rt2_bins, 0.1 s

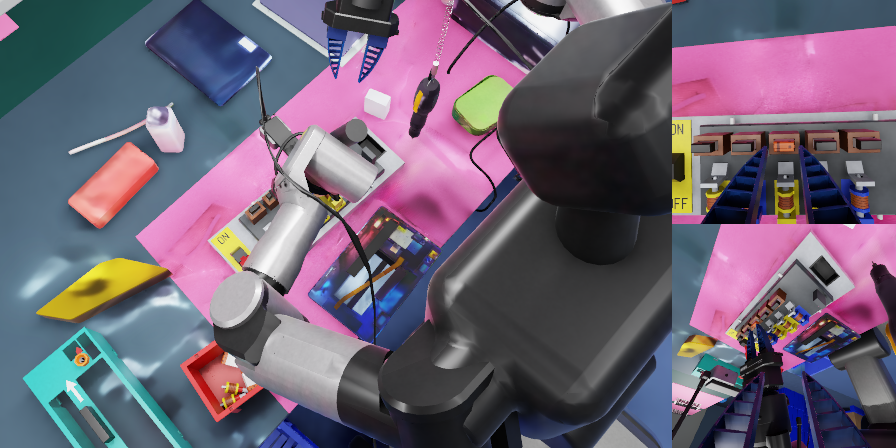R 442 -134 281, -18 45 -87, -78 -60 -15, 37. L 439 27 104, 42 -2 -91, -6 -100 0, 31. Camera 62 298 1150, 23 -24 -94, -73 -69 0

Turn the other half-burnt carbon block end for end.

0 129 124 129 132 132 121 160 126 121 132 126 125 128 180
